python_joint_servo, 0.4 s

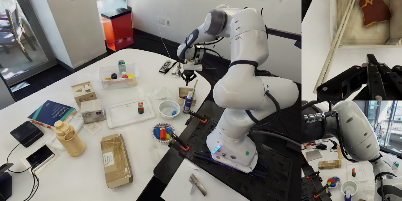R joints -53 55 5 -92 -2 132 12, 401 -437 84, -14 25 -96, 87 49 0, 0. Camera 34 516 904, 42 -55 -72, -80 -61 0
arm.servo_j([-0.931, 0.967, 0.090, -1.612, -0.044, 2.305, 0.205])
arm.gripper.move(0.000)

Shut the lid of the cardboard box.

arm.servo_j([-0.925, 1.022, 0.086, -1.617, -0.055, 2.387, 0.207])
